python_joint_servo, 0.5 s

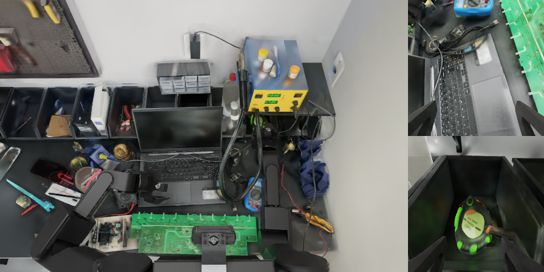R joints -22 3 -3 -77 -2 3 26, 612 -236 101, 96 -1 -29, -1 -100 0, 57. L joints 28 -49 -30 109 37 -65 -34, 337 146 173, 14 -73 -67, -91 17 -38, 84. Camera -22 20 1180, 49 -1 -87, -2 -100 0
right.servo_j([-0.388, 0.047, -0.047, -1.337, -0.028, 0.053, 0.452])
right.gripper.move(0.057)
left.servo_j([0.493, -0.857, -0.525, 1.909, 0.654, -1.135, -0.600])
left.gripper.move(0.084)

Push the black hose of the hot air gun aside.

right.servo_j([-0.295, 0.046, -0.068, -1.585, -0.042, 0.033, 0.821])
right.gripper.move(0.047)
left.gripper.move(0.085)
